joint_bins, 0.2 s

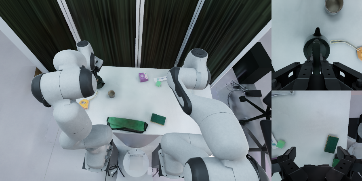R joints 1 -40 0 -153 -1 113 46, 329 -247 312, -2 -1 -100, -100 -1 2, 85. L joints 11 7 1 -135 -1 141 72, 499 349 149, -1 -2 -100, -97 25 0, 10. Camera -149 6 1141, 48 2 -88, 7 -100 2

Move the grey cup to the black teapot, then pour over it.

128 128 128 128 128 128 128 255 128 130 128 127 128 132 128 0
